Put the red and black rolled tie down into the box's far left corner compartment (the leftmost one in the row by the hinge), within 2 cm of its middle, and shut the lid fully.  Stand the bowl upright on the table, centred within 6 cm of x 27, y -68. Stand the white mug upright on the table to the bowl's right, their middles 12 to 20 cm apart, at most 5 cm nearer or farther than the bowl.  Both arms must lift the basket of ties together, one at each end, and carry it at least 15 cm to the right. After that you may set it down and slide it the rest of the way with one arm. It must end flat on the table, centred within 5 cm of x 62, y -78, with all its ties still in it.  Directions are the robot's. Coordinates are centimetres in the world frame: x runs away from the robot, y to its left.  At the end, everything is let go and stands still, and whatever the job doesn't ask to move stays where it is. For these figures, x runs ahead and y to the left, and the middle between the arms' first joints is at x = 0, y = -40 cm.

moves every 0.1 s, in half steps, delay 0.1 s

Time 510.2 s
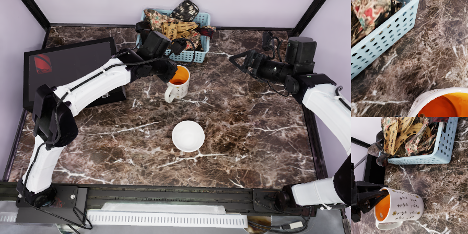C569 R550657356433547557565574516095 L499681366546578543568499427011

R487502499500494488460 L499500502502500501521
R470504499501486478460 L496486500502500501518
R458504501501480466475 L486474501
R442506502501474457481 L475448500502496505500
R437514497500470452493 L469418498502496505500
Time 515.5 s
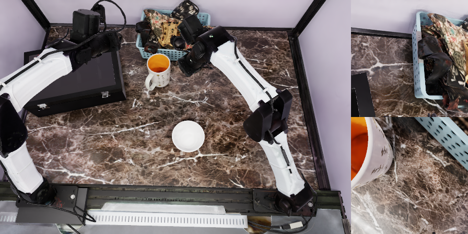C569 R508680365477593527578501563033 L447664388527564572595470492031

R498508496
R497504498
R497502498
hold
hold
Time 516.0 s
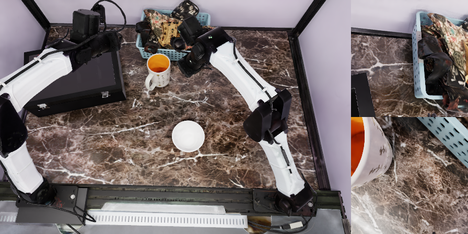C569 R508681365477594527578501563033 L447664388527564572595470492031

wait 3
R499488502505504503500
R496476502509506508500
R495460504516508512500
R491424508524508518500
R482384520535510524500
R475368527542512528500
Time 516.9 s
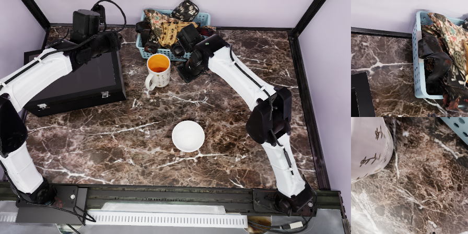C569 R508686363477594526579502561033 L447664388527564572595470492031

R468384528540514527500
R465410526537514523500
R452432532536514522500
R444446537534514521500
R441452547533514523500
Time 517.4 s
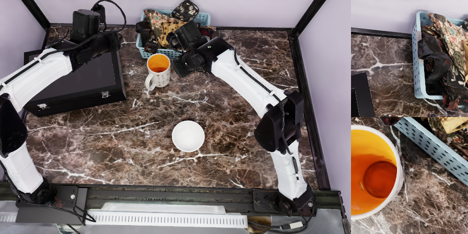C569 R501675366468584543581501558033 L447664388527564572595470492031

R441462556529514521500
R451484562523512516500
R461504565516512509500
R475518557510508506500
R482520547509508505500
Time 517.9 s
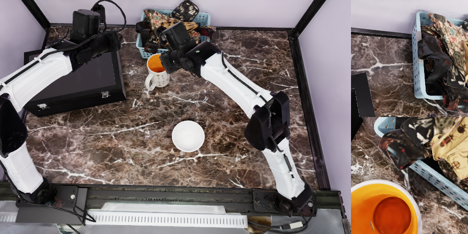C569 R490675374464576554584501555033 L447664388527564573595470492031

R493516533507506504500
R496506532509506505500
R498488529510506506500
R501486523509506505500
R504484521507506504500
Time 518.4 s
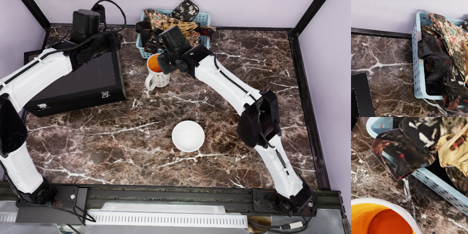C569 R488681377464576554584501554033 L447664388527564573595470492031

R505484519507506504500
R505484519507506504500
R505484519507506504500
R505486516505504503500
R506488515
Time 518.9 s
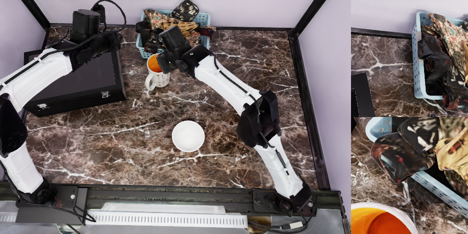C569 R488681378464575556584501554033 L447664388527564573595470492031

R504490509
R502492505
R502494501
R502494501
R502496501
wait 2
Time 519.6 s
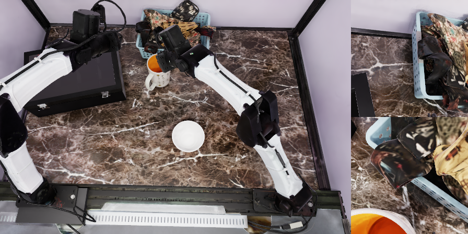C569 R487680379463574557585501553033 L447664388527564573595470492031

hold
hold
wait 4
R499500497500500500468
R499500497500500500468
R499500497500500500483
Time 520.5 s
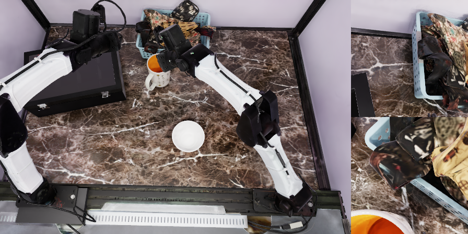C569 R488679379464573557585501553013 L447664388527564573595470492031

R498502496499498497493
R498502496498498499493
R498502496500498500493
R509490492
R519478483
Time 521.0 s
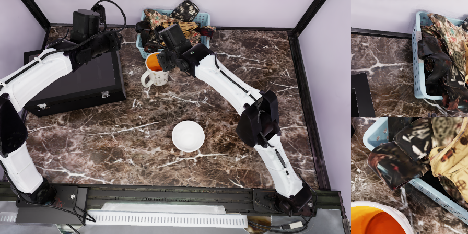C569 R488679379464573558585501552008 L447664388527564573595470492031

R539458472
R555436460
R571428455498502499493
R575420460
R578418464508508507493
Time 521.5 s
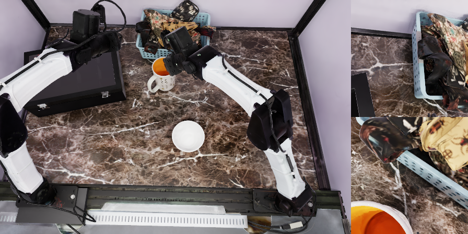C569 R496679373467577554586500552008 L447664388527564573595470492031

R576416467511512509493
R575416469516514512493
R572416474518518513493
R551418492521516516493
R553416496522518517493
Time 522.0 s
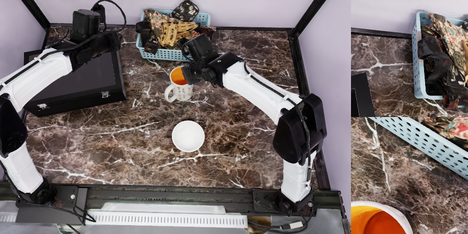C569 R513678362474582551588498547008 L447664388527564573595470492031

R558422496522520517493
R559428490522522517493
R568424486521522516493
R569422488522524517493
R572424486522524517493
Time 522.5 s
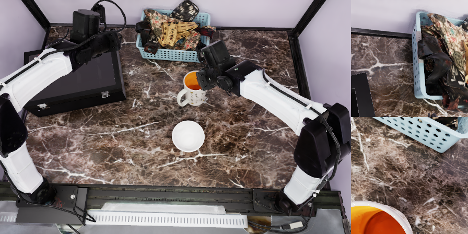C569 R526677356480582553592497539008 L447664388527564573595470492031

R552430497522520517493
R553434496522520515493
R555440492522522515493
R570448482520524514493
R560446488518520513493
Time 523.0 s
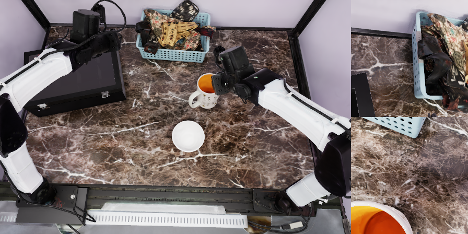C569 R538675350484581556595498530008 L447664388527564573595470492031

R562444491520522514493
R563446490521522512493
R576458476516524512493
R562458484516520509493
R563458485516520509493
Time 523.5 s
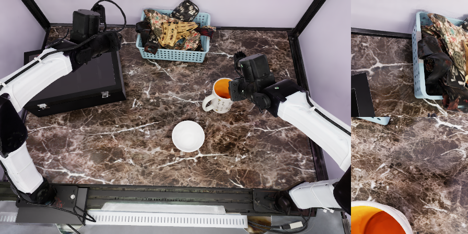C569 R552673344490580559598498520008 L447664388527564573595470492031

R565462482516520509493
R577470470514522508493
R563468478514518508493
R562466480514518508493
R562470480512518507493
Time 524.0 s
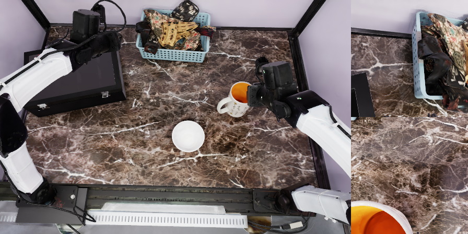C569 R566671338496579561600498509008 L447664388527564573595470492031

R574478471510520506493
R559480476509516505493
R559480473510514506493
R559480473511512504493
R572484467510514503493
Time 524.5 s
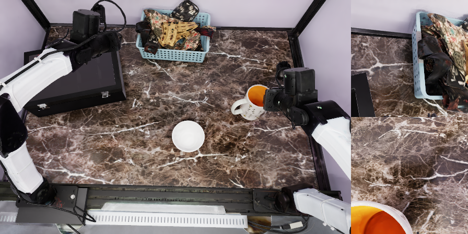C569 R579669333503579562600499496008 L447664388527564573595470492031

R558482475510510503493
R556480479510510503493
R557486477508508502493
R566490468508510502493
R551488474508508502493
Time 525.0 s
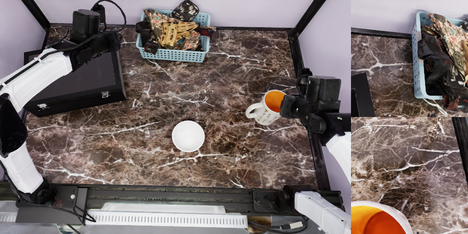C569 R593669326509579561599500485008 L447664388527564573595470492031

R553488475509508500493
R552488477508506502493
R561494473508508502493
R549492479508506502493
R533506486509502500493
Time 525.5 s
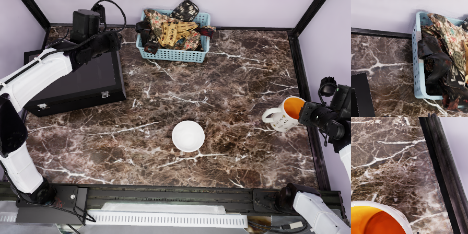C569 R608669319517579559596499473008 L447664388527564573595470492031

R516518495509496500493
R509522500510496503493
R508518509513496501493
R504506521517496498493
R500502528520494497493
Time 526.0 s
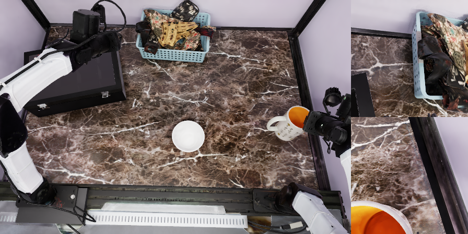C569 R612676313518582554596499471008 L447664388527564573595470492031

R499500527520494497493
R499494527519496499493
R500494525519496499493
R500494525517496498493
R501498523516496500493
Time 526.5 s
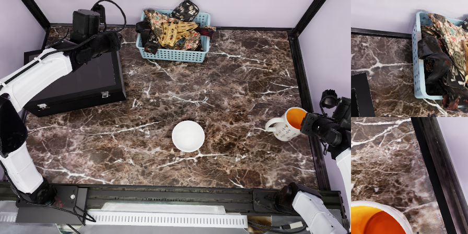C569 R612679314517581556596499472008 L447664388527564573595470492031

R500502521514496499493
R497502517512498500493
R497502514512498500493
R496502511509498500493
R499500511509498500493
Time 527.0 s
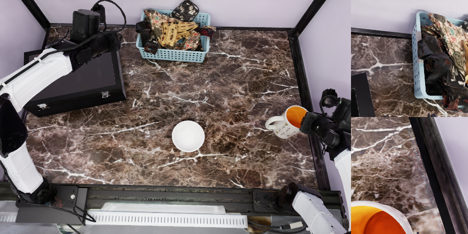C569 R613679316518579559596499472008 L447664388527564573595470492031

R498500508506498501493
R498500508506498501493
R496500507506498501493
R496500507
R495500504
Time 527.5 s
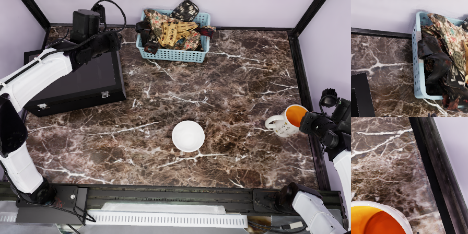C569 R612679316518577561596500472008 L447664388527564573595470492031

hold
hold
hold
R500500500499500502535
R500500500499500502535
R501500498499500502529
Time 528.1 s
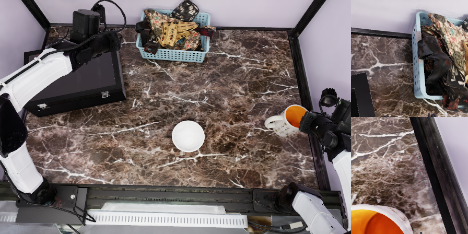C569 R612679317517576562596501473026 L447664388527564573595470492031

R500502496
R501504494
R504504493
R504504493
R500488491
R500472488
R500448488
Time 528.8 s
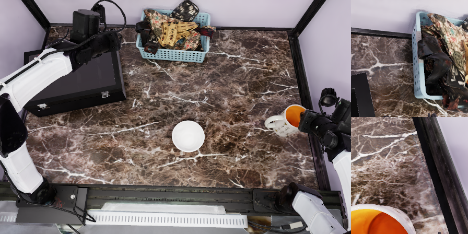C569 R611679317516577562597502474041 L447664388527564573595470492031

R499428490
R478428483499496497500
R456438473495490497500
R411466459488476493500
R371486452484464488500
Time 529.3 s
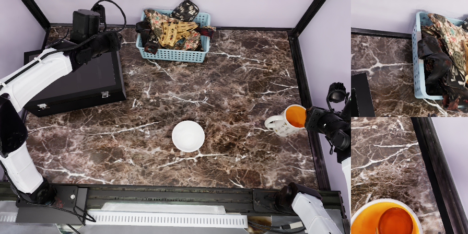C569 R608666315515575565597501477041 L447664388527564573595470492031

R347502446480458486500
R347508441481460485500
R359508441481466480500
R365504447484472479500
R370502454487474479500
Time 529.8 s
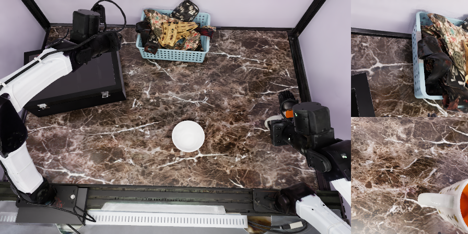C569 R573666306495580560598494517041 L447664388527564573595470492031

R370508458489476478500
R370516461492474477500
R366516461495470481500
R361514465497468485500
R355516468497466485500
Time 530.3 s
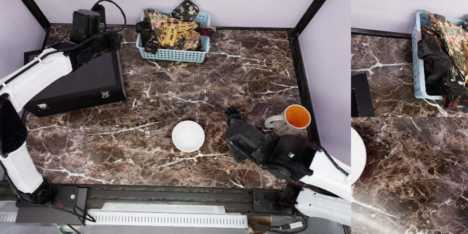C569 R542670295489587548588485546041 L447664388527564573595470492031

R349518470497462485500
R345518470498460487500
R360516471498462492500
R374514470497462494500
R405510476497468494500
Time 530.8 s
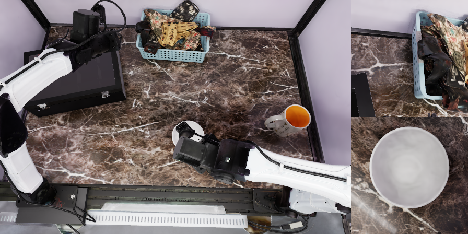C569 R514675289487590541573481566041 L447664388527564573595470492031

R427506479497474494500
R457502487498480495500
R478500490500486496500
R493500492501490494500
R495500493502492497500
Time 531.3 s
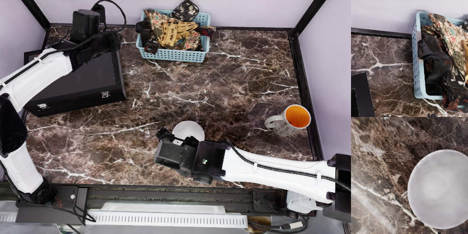C569 R503677287484591537565482574041 L447664388527564573595470492031

R495500493502492497500
R495500493502492497500
R494500494502494497500
R497500498
hold
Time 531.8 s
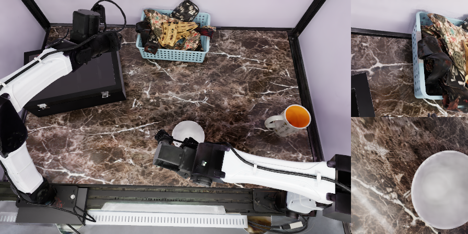C569 R502677286483591537563481576041 L447664388527564573595470492031

R503502502
R503500502
R503500502
R503500502
R503500502
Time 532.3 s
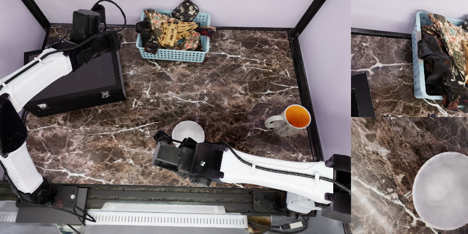C569 R502677286484592537562481576041 L447664388527564573595470492031

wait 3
R500514509
R498528515
R494548527
R492568535
R494582538
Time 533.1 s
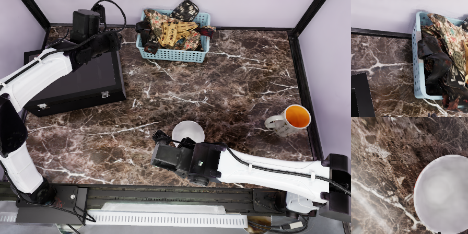C569 R501679287484591537561480576041 L447664388527564573595470492031

R494584540500502500500
R489574535
R487566532
R489554524
R493548521
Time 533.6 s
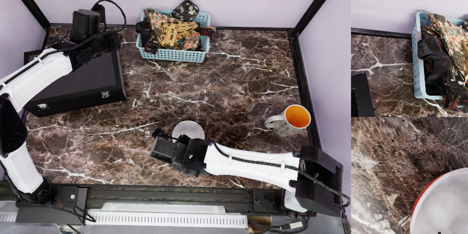C569 R500692293486591538562478575041 L447664388527563573595470492031

R498534512
R501524507
R505518503
R506518501
R509518500
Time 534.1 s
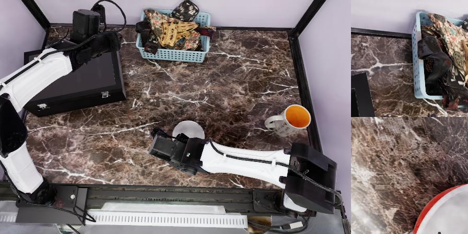C569 R498695295484591539562478575041 L447664388527563573595470492031

R509518500
R509516500
R503508499
R499504497
hold
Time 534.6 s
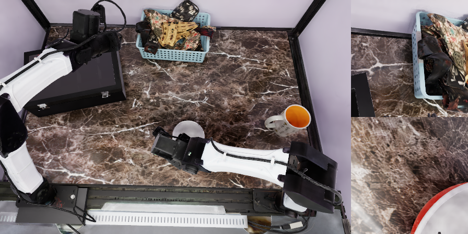C569 R499697295484591538562479575041 L447664388527563573595470492031

hold
hold
hold
hold
R500500500500500500460
R500500500500500500460
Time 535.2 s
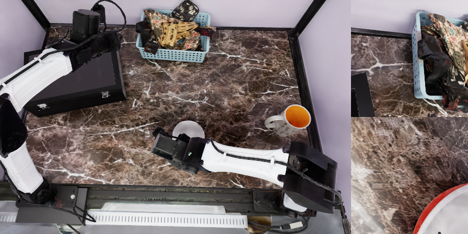C569 R499697295484591537562480576033 L447664388527563573595470492031

R500500500500502500476
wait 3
R502484501
R502470501
R517446507500506500497
R528424511500510500497
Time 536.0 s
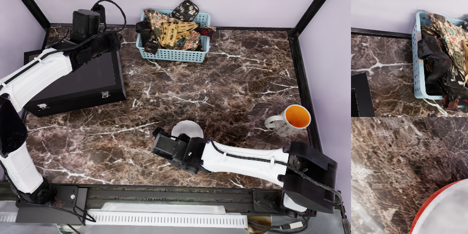C569 R500697295485592537562480576005 L447664388527563573595470492031

R551424524501516503497
R566428537502524508497
R573442541504526509497
R588466536504528505497
R592482532502528501497
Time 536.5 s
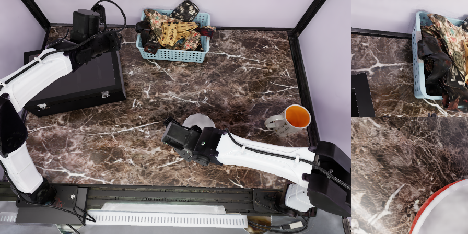C569 R510689300489592538569480569005 L447664388527563573595470492031

R591486531502528501497
R589480537503528502497
R589478538504528505497
R586478535504528505497
R586482535505528503497
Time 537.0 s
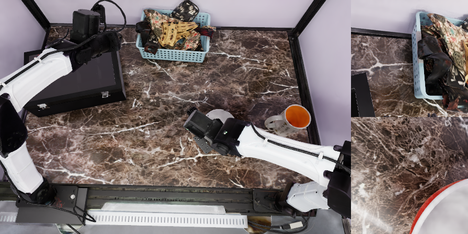C569 R528690306497592538580480556005 L447664388527563573595470492031

R583484533505526503497
R576488532505524503497
R553486523505516503497
R535498520507510504497
R520508514507504504497
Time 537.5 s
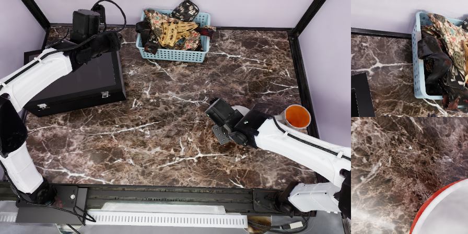C569 R543690312504593538589479542005 L447664388527563573595470492031

R518516513507504504497
R513510514507502504497
R504504518509502505497
R497502517509500505497
R495506513507498504497
